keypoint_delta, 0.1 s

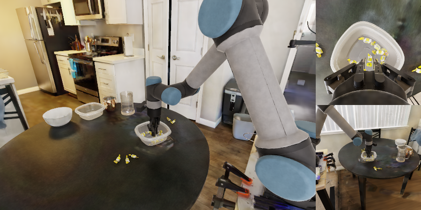R -24 514 789, 0 100 0, 36 0 93, 23. Camera 551, 0 41 91, 100 1 0

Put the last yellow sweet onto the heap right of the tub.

R500509500501499504498499496
